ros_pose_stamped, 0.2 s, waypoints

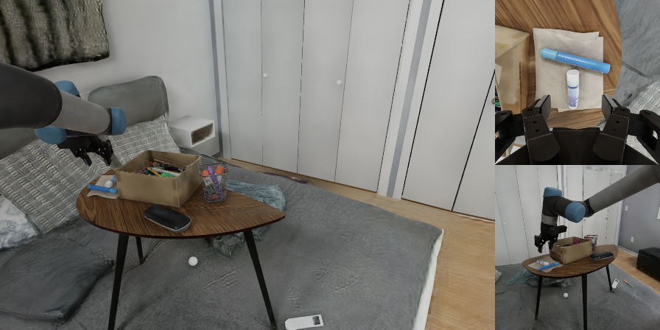R 821 274 113, 36 1 -93, -7 100 -2, 60. Camera -159 -383 566, 91 12 -40, 13 -99 -1
pose: {position: {x: 0.8209, y: 0.2739, z: 0.1133}, orientation: {x: -0.038, y: 0.983, z: -0.002, w: 0.181}}
gripper: {position: 0.0598}

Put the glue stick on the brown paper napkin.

pose: {position: {x: 0.8218, y: 0.2743, z: 0.1140}, orientation: {x: -0.038, y: 0.983, z: -0.001, w: 0.181}}
gripper: {position: 0.0600}
